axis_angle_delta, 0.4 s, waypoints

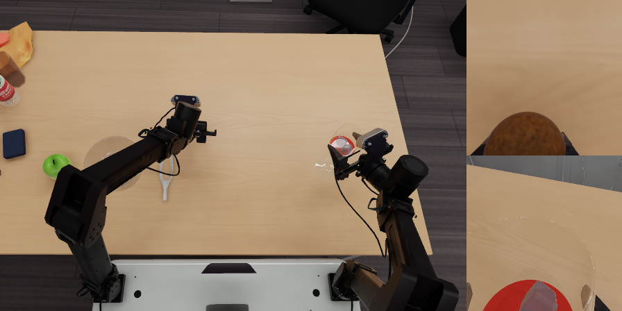R 347 -308 156, 85 45 -28, 46 -89 -4, 77. L 443 113 63, 62 -6 -78, -9 -100 0, 43. Camera -21 -3 904, 40 -1 -91, -1 -100 1

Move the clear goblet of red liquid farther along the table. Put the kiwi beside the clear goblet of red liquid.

right position: 0.2 0.1 -0.1; rotation: -0.41 -0.84 0.35 3.9; gripper: 6.9
left position: -3.7 -11.8 0.8; rotation: -0.07 -0.25 -0.97 7.6; gripper: 3.9
